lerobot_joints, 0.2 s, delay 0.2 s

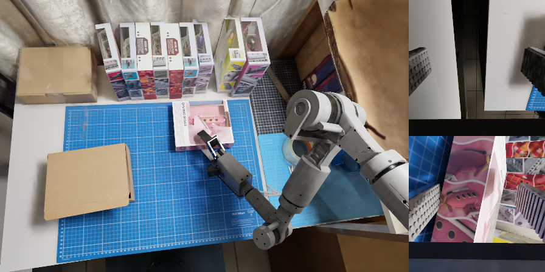R joints -23 94 -45 -102 -15 96 54, 429 -155 48, 80 42 -43, 39 19 90, 73. L joints 43 92 -99 -107 -22 149 -29, 377 432 159, -1 -1 -100, 1 -100 1, 81. Camera 234 -42 775, 28 -16 -95, -12 -98 13
{"right_j1.pos": -23.1, "right_j2.pos": 94.3, "right_j3.pos": -45.4, "right_j4.pos": -102.5, "right_j5.pos": -15.3, "right_j6.pos": 95.8, "right_j7.pos": 54.2, "right_grip.pos": 90, "left_j1.pos": 42.8, "left_j2.pos": 92.1, "left_j3.pos": -99.0, "left_j4.pos": -107.0, "left_j5.pos": -22.2, "left_j6.pos": 149.3, "left_j7.pos": -28.9, "left_grip.pos": 100}

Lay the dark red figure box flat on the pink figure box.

{"right_j1.pos": -23.4, "right_j2.pos": 94.7, "right_j3.pos": -46.2, "right_j4.pos": -106.1, "right_j5.pos": -14.5, "right_j6.pos": 98.6, "right_j7.pos": 53.0, "right_grip.pos": 99, "left_j1.pos": 42.8, "left_j2.pos": 92.1, "left_j3.pos": -99.0, "left_j4.pos": -107.0, "left_j5.pos": -22.2, "left_j6.pos": 149.3, "left_j7.pos": -28.9, "left_grip.pos": 100}
